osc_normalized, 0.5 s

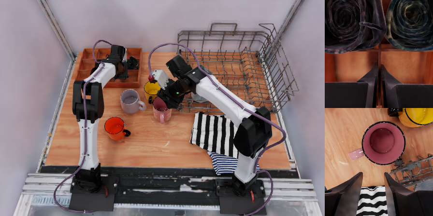R 314 -9 174, 17 51 -84, 95 -32 -1, 35. L 563 244 30, 58 1 -82, 1 -100 0, 4. Camera -166 -1 948, 50 3 -86, 2 -100 -2

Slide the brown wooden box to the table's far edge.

[-0.159, 0.252, -0.113, 0.062, 0.014, -0.185, 0.19, -0.001, 0.002, -0.003, 0.000, 0.000, 0.000, 1.00]
